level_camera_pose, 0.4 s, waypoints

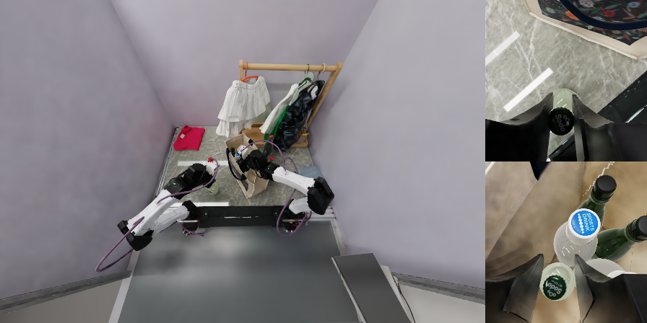R -4 781 446, -73 45 52, 56 -4 83, 42. L -156 763 335, 48 66 58, 77 0 -64, 26. Camera 957, 2 86 51, 100 -2 0
R499695362427545552556496583042 L461691334548566558577500436026

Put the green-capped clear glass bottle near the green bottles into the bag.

R502696359431554548556499583043 L467667335557556560572500431000
